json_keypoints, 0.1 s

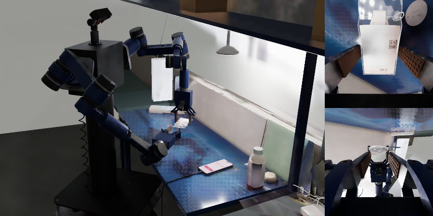R 421 -90 119, 4 100 0, -100 4 1, 38. L 428 31 110, 0 0 -100, -100 6 0, 68. Camera 935 -1677 843, -32 88 -34, 94 34 0
{"right": {"points": [415.3, -210.1, 118.7, 449.4, -91.4, 118.7, 391.7, -88.9, 119.3]}, "left": {"points": [428.8, 30.6, 229.6, 384.6, 33.4, 109.8, 472.3, 27.9, 109.5]}}

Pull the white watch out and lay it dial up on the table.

{"right": {"points": [415.5, -210.1, 119.1, 450.6, -91.6, 119.0, 391.0, -88.9, 119.6]}, "left": {"points": [428.8, 30.6, 229.6, 404.7, 32.1, 109.7, 452.2, 29.2, 109.5]}}
